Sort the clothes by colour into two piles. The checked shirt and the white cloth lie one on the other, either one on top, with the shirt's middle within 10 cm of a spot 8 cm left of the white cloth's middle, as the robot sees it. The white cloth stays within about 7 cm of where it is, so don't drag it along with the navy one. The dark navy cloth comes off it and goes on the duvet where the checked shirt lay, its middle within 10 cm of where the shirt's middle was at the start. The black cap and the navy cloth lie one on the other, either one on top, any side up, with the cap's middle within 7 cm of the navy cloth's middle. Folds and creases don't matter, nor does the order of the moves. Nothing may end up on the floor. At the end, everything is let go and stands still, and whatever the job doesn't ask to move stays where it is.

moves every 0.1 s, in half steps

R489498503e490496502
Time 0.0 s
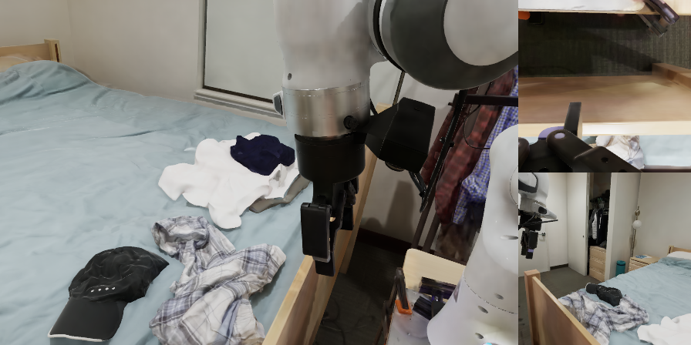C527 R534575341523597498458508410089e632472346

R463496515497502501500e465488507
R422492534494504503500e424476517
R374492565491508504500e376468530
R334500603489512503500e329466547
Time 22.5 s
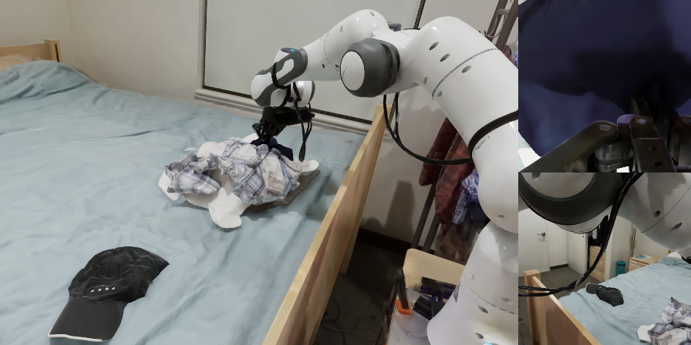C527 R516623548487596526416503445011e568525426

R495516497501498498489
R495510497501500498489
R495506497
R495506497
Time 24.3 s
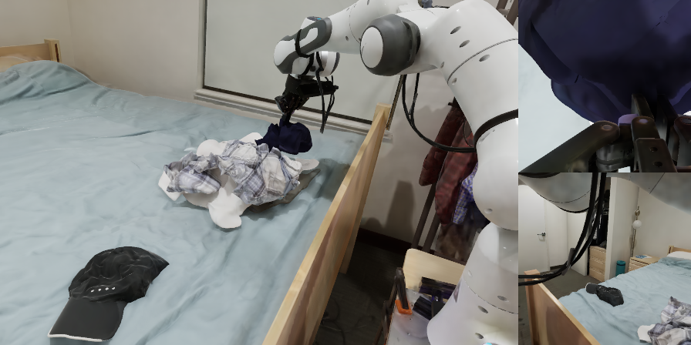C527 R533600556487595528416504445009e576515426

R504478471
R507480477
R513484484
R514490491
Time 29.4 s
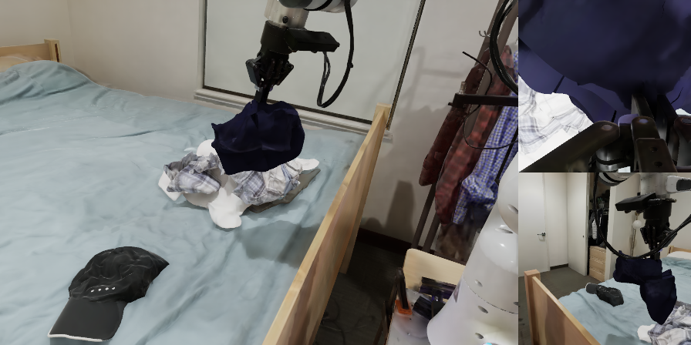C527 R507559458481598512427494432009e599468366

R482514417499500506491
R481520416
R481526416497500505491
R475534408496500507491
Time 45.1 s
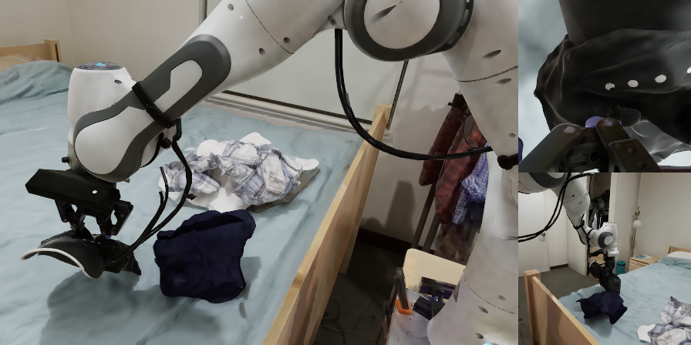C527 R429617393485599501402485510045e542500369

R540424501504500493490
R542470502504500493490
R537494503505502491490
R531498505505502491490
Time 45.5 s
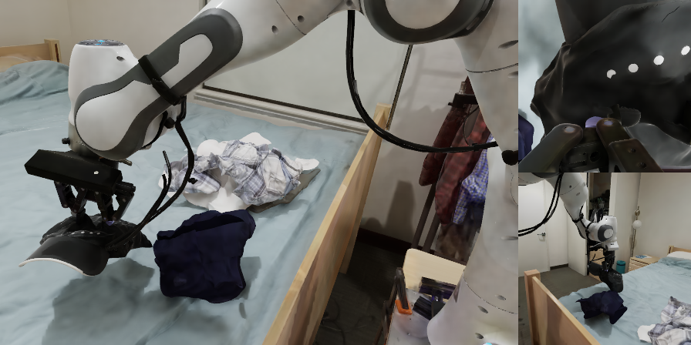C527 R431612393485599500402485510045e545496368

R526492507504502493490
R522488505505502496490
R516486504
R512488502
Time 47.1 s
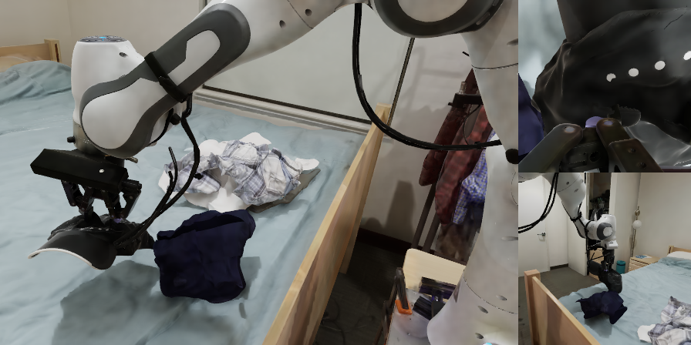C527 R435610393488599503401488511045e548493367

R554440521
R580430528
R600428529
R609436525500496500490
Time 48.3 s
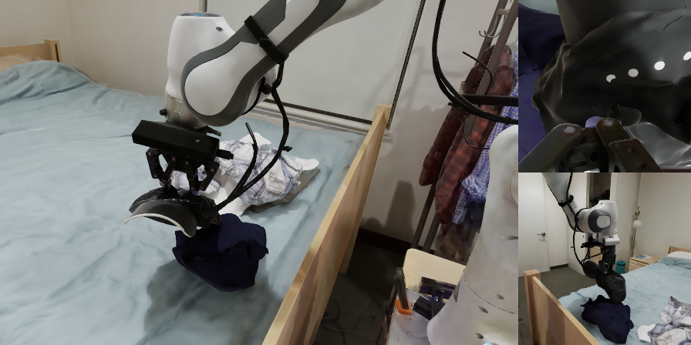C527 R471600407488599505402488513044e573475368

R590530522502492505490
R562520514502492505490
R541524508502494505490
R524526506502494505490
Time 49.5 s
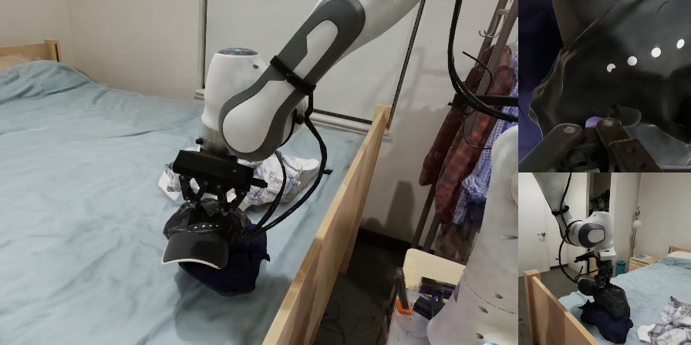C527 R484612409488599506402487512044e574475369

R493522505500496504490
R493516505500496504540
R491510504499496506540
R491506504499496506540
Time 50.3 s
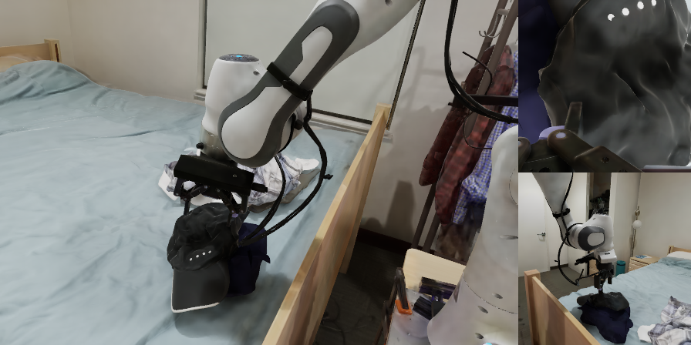C527 R483614410486599506402486510088e573475369

R497504501
hold
hold
hold
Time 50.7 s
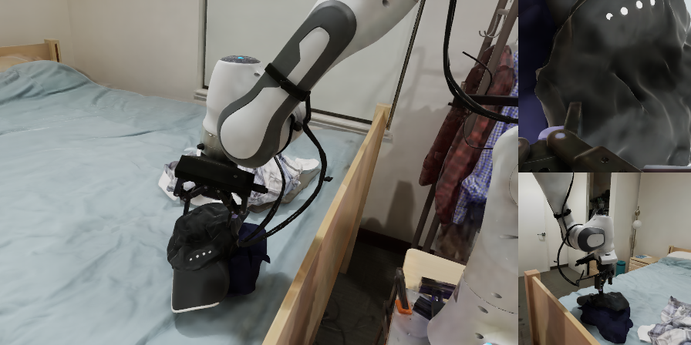C527 R483615410485599506402485510088e572476370

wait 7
R510460498
R519424494
R529388492
R542364488
R554354487
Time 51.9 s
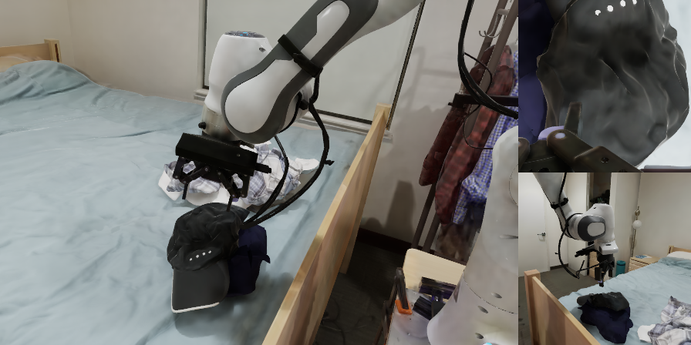C527 R483602410484599505402483509088e582472367

R559354486
R561360487
R562364489503504495500
R550406494503504495500
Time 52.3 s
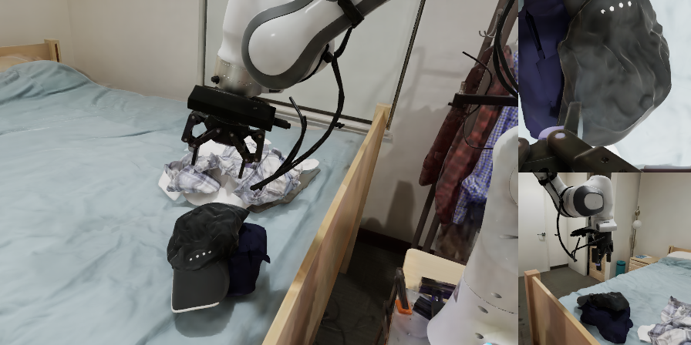C527 R488582407483598504402483508088e598468364

R539446498503504495500
R529480501503504495500
R523500503504504493500
R520504506504504493500
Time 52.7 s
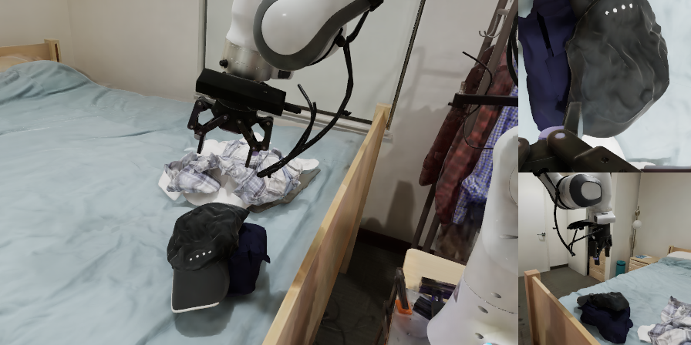C527 R490577406482598504402482508088e603467362

R517500507504504493500
R512496506503504495500
R509494505
R504494505
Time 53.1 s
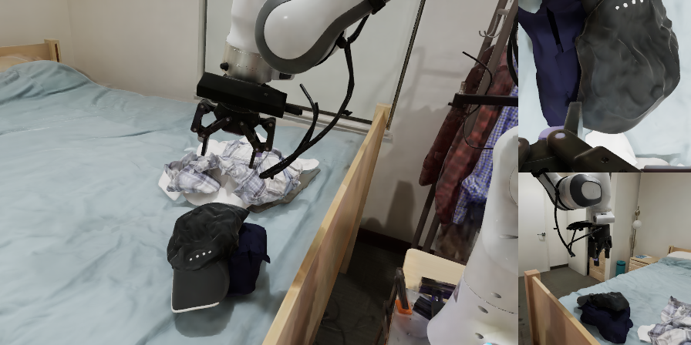C527 R493578407486599505402485509088e604467362

R501492503
R499494502
R498496499
hold
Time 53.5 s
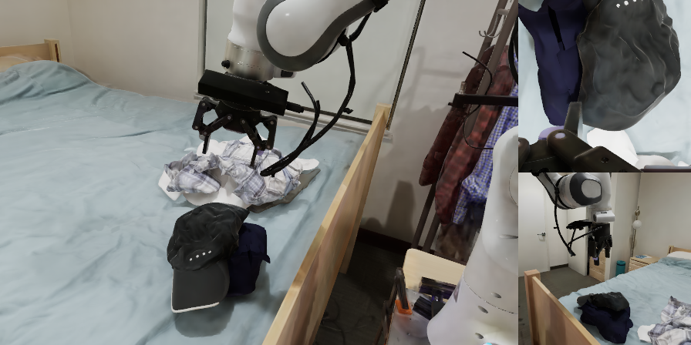C527 R493577407486599506402485510088e604467362

hold
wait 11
R489530499506502488500
R479558498512502477500
R473562495513502475500
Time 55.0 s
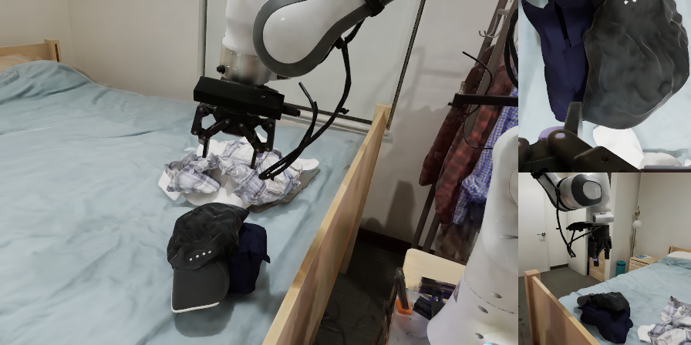C527 R493580407491599509401490510088e601468362

R461578493515502472500
R457586496517502468500
R462572499514502473500
R459576497514502469500
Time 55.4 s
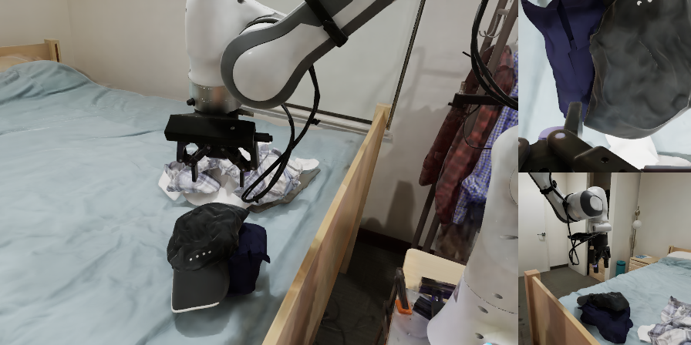C527 R489591406506598517401505510088e586470364

R458580498516502465500
R462568499514502473500
R457576496515502472500
R458584494515502467500
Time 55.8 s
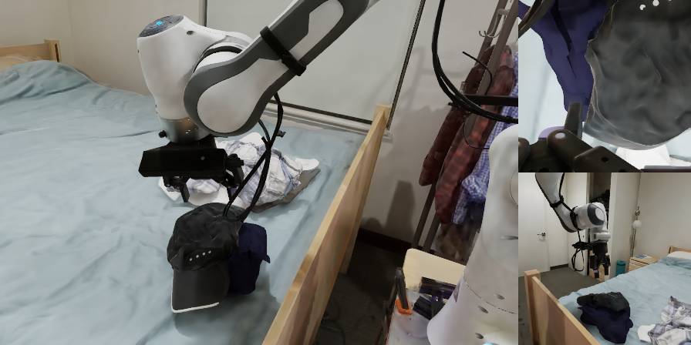C527 R486600405522594525403519513088e572476366

R463570494512502472500
R463582497509502478500
R470592502507502481500
R478584504506500485500
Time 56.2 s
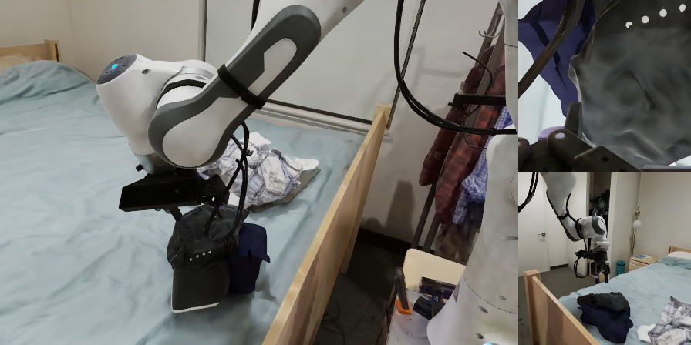C527 R482611405533590530406529515088e558484366

R486584509503500490500
R496580512
R504572513
R505566516
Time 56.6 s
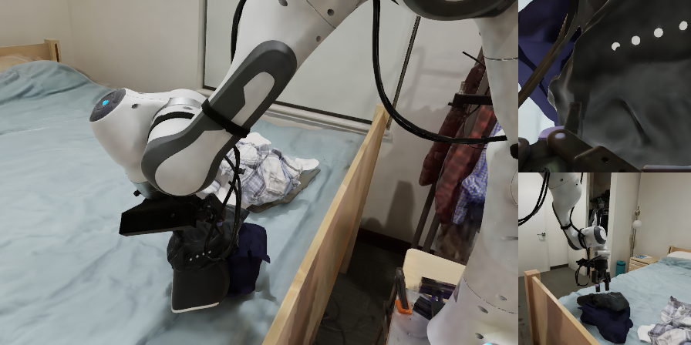C527 R483621407537587532407534517088e551490367

R501548512498498504460
R497534505497498505460
R496522500497498505460
R495514497495498504460
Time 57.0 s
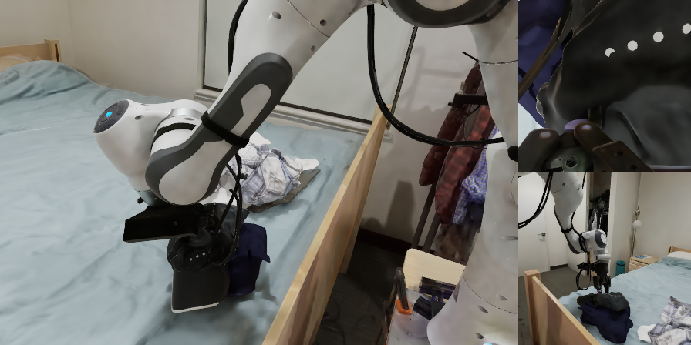C527 R483625408538587532407534517061e550491367

R496514495495498504460
R496514495495498504460
R497514496496498503460
R500512496496498503460
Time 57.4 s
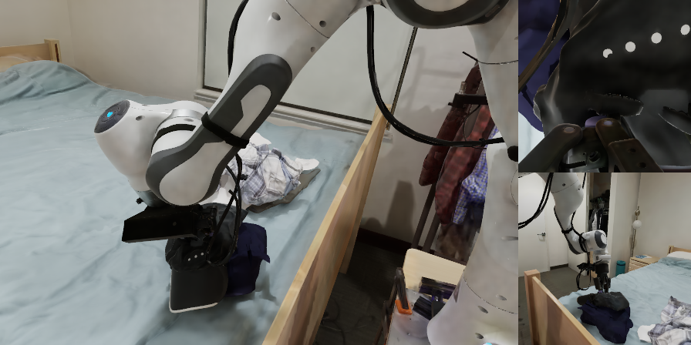C527 R483626408536588532407532517045e549492368

R503508495497498501460
R503504495497498501460
R504500497
R504498497
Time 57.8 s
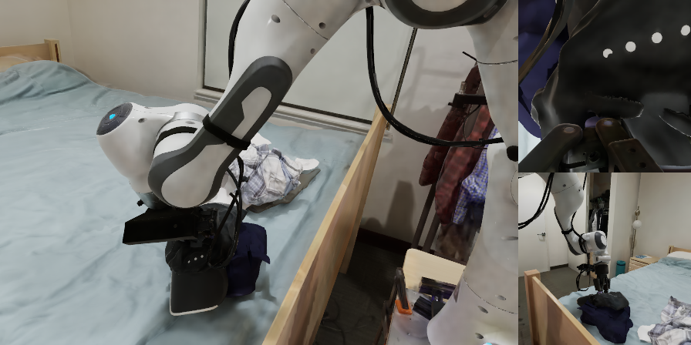C527 R482627408535588531407532516045e549492368

R503496499
R503496499
R503482499
R504468500
R504450500
R507434499
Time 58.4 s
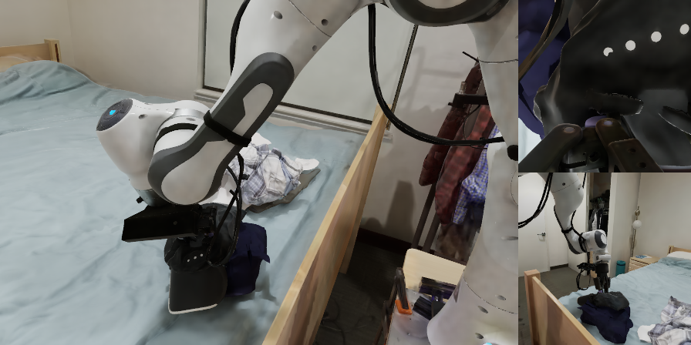C527 R482625408534588531406531515045e551490368

R513410498
R515392497
R518412496
R517440493
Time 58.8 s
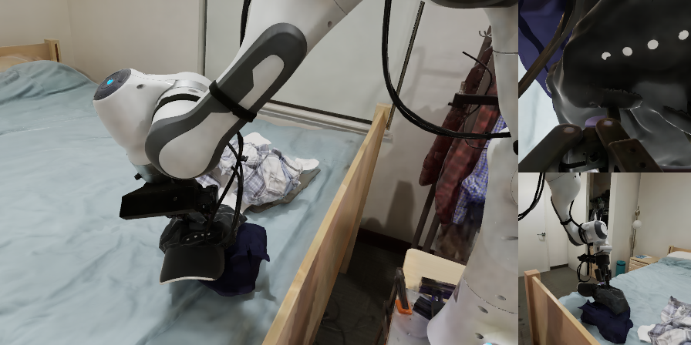C527 R481613409534588532406530515045e555486367

R518470491
R516488490498502495490
R515492492498502495490
R513492493498502495490
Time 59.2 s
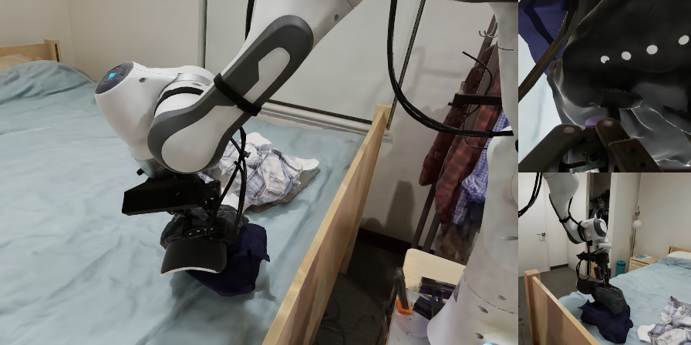C527 R483611408534588532406531515045e557485367

R507490495
R503490495
R500492496
R497494496
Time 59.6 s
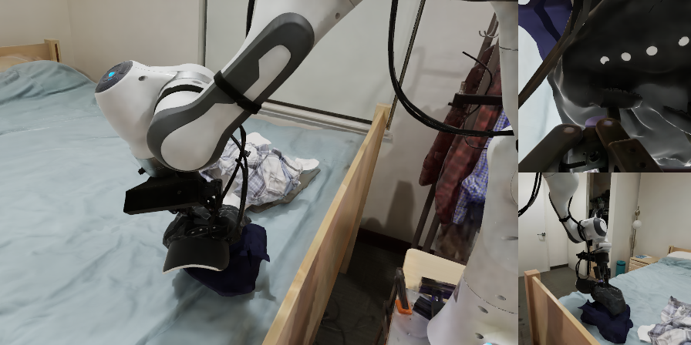C527 R484610408536588532407533515045e557484367

R497496496
R496500498
R496500498
hold
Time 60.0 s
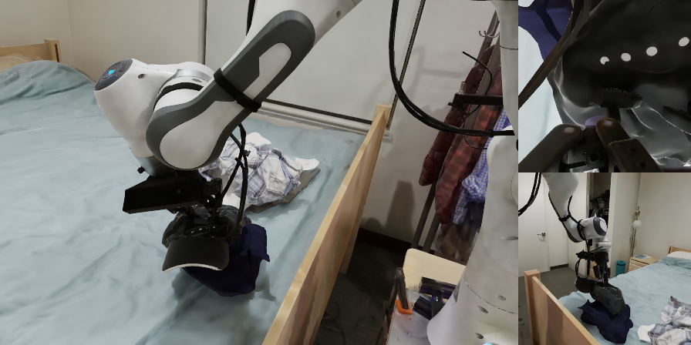C527 R484610407536588531407533515045e558484367

R496502503
R496502503
R498502504
R498502504
R498502504
R498502504
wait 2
R498504499
R498504499
R515500523501498512490
R532498548501496523490
R536496548501496525490
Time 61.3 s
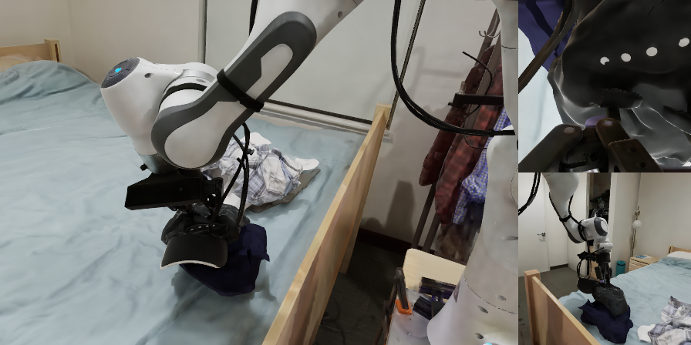C527 R483610410533589531406530516045e558484367

R546506546504494527490
R544514536504492527490
R539520525504492527490
R532524512503494520490
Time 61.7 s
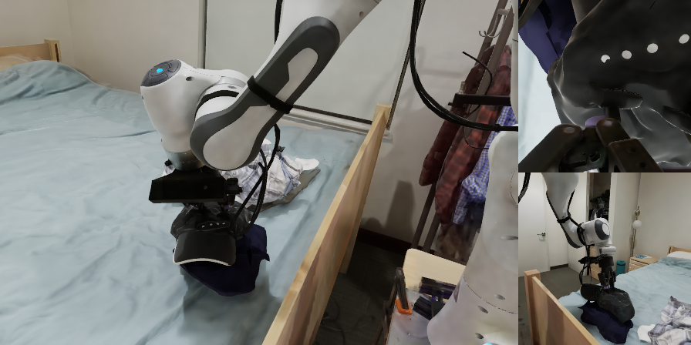C527 R488614418522592532403519513045e563481369

R525524504503496515490
R516520499502498513490
R511514497503500511490
R510514498504500509490
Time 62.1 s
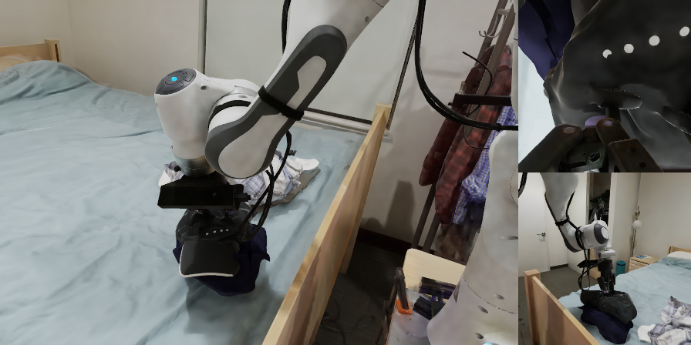C527 R489617418519593533402516512045e564480369

R509516500504500509490
R509520500503500508490
R509524500503500506490
R508524502503500506490
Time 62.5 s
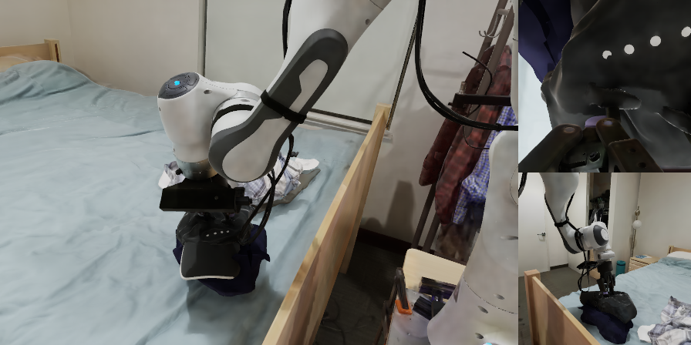C527 R490618418518593533402515512045e564480369

R506520501503500506540
R506516501503500506540
R504510500503500506540
R504508500503500508536
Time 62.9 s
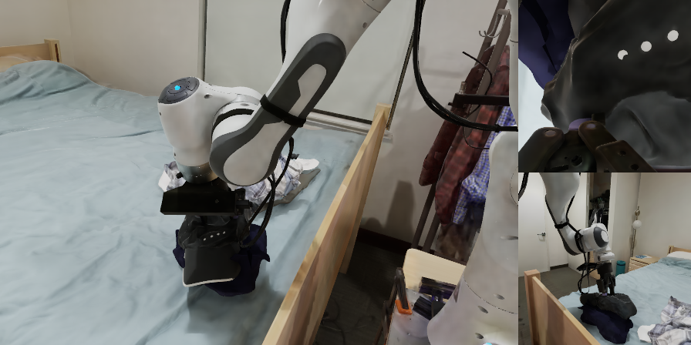C527 R490620419518593533402515512066e563481370

R503506499503500508527
R504506500503500508517
R505506498502500505509
R506502497
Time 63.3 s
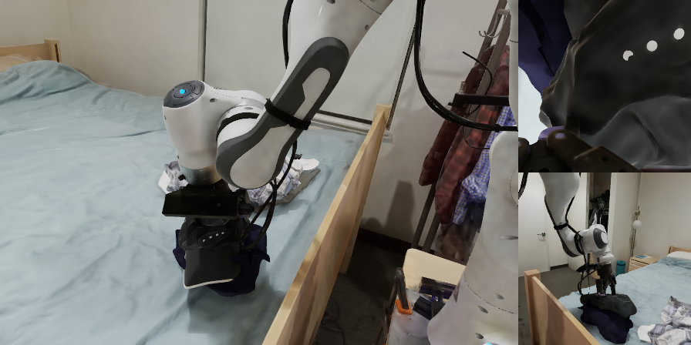C527 R490621419516593534402513512088e563481370

R503498495
R501494494
R500492496
R501492498
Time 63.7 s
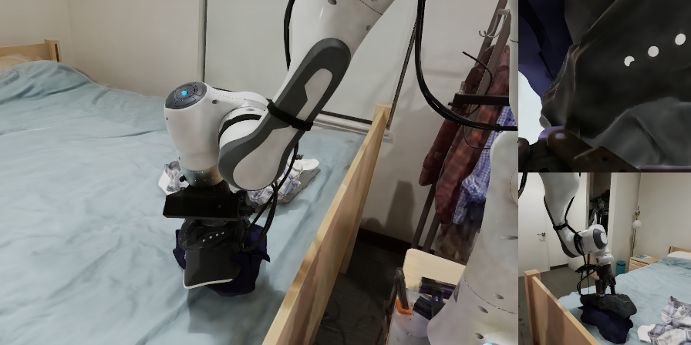C527 R490622419515593534401512512088e563481370

R503494499
R503496499
hold
hold
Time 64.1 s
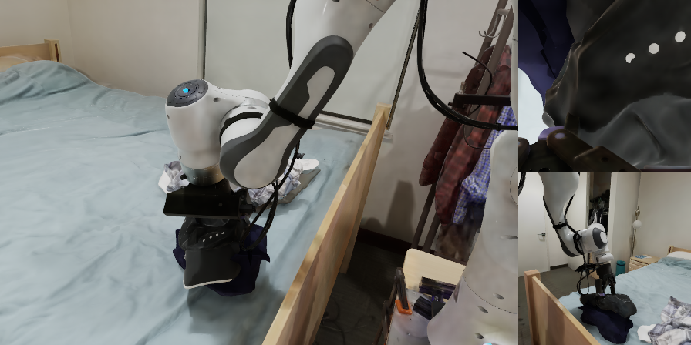C527 R491621418515593534401511512088e564480370

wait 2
R499460488
R495420475
R501382464
R507358456
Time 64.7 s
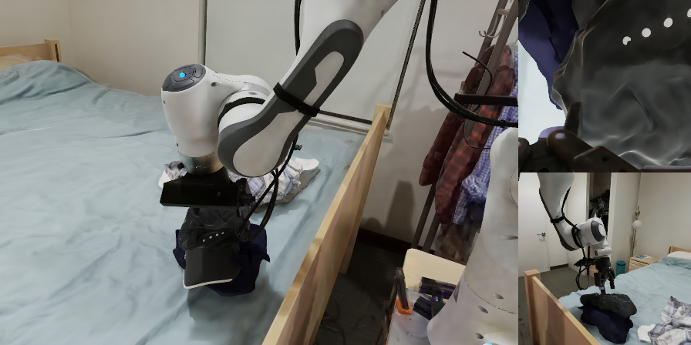C527 R490611417515592536401511512088e570477368

R524354449
R539358446495500497500
R550366443493498496500
R555372443492498498500
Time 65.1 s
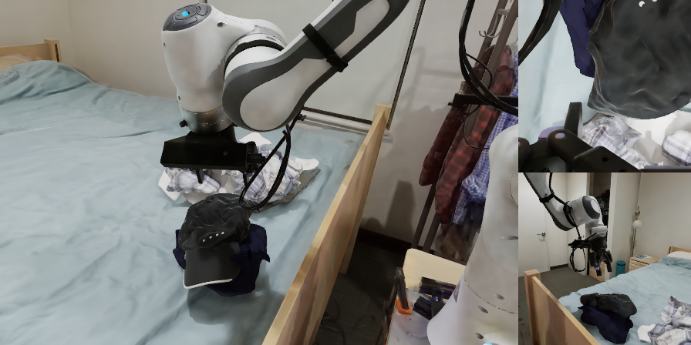C527 R493589411515591538402511514088e585471364

R540414453490498497500
R527454465490498497500
R515488476490498497500
R506508480491498495500
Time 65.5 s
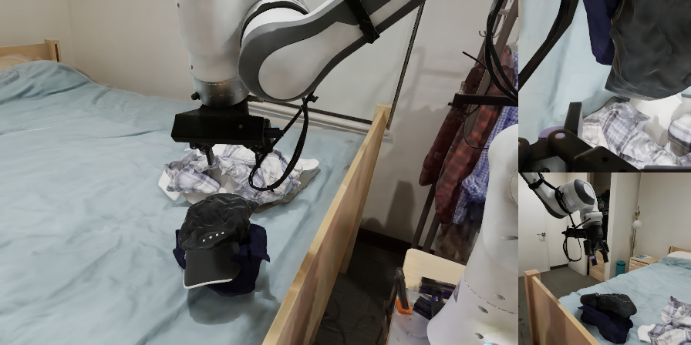C527 R497579408514592537401510514088e594468362

R500514482491498495500
R498510483491498495500
R495508488493498496500
R495504493
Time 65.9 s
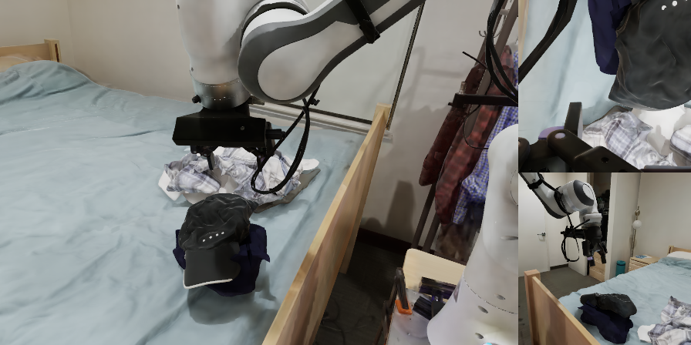C527 R498581406515593535401512513088e594468362

R494502499
R494500503
R493498505
R494498503
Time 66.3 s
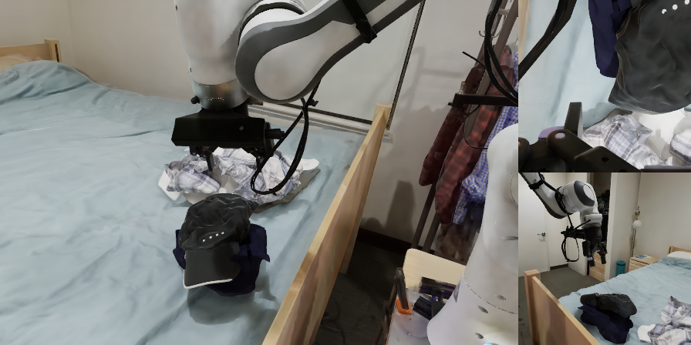C527 R498581406516593534402512512088e594468362

R496498503
hold
hold
hold
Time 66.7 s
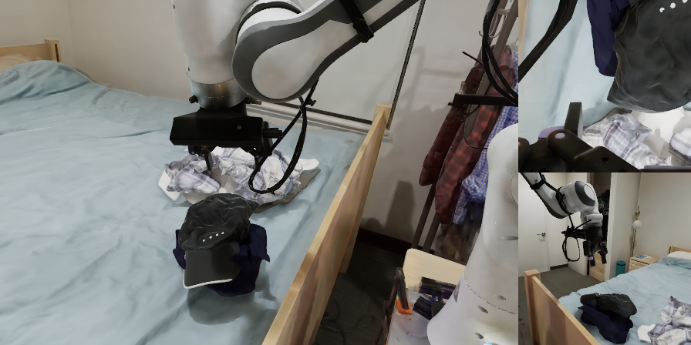C527 R497581406516593534402513512088e593468362

hold
hold
hold
hold
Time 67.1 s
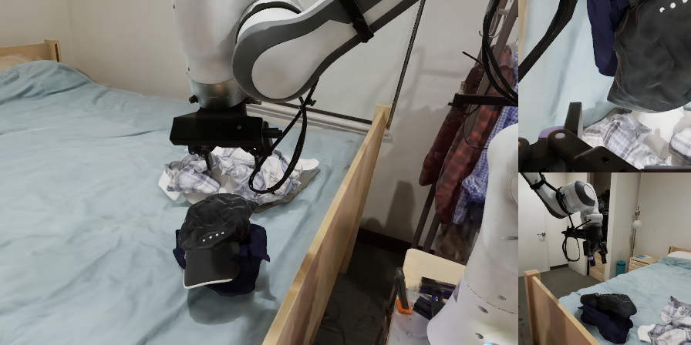C527 R497581406516593534402513512088e593468362

hold
hold
hold
hold
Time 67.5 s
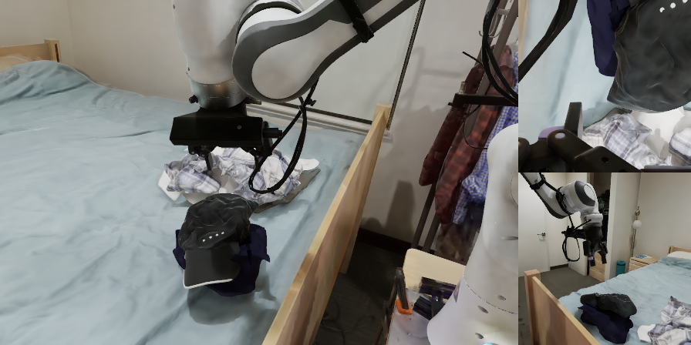C527 R497581406516593534402513512088e593468362

hold
hold
hold
